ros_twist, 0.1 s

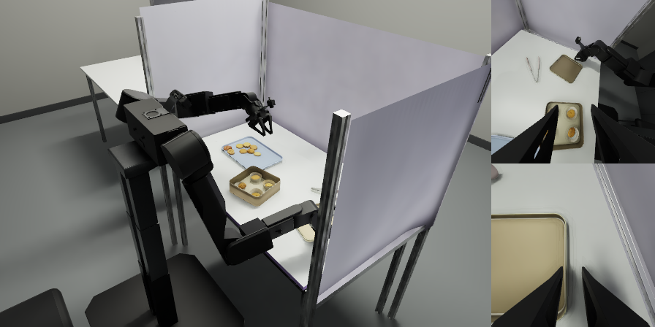R 465 -417 37, 49 -14 -86, -28 -96 0, 29. L 468 -24 314, 3 -78 -63, -93 -25 26, 49. Camera -396 -1059 1075, 49 67 -56, 81 -59 0

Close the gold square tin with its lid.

right_twist: {linear: {x: -0.001, y: -0.006, z: -0.030}, angular: {x: 0.00, y: 0.00, z: 0.00}}
right_gripper: {position: 0.030}
left_twist: {linear: {x: 0.000, y: 0.000, z: 0.000}, angular: {x: 0.00, y: 0.00, z: 0.00}}
left_gripper: {position: 0.050}
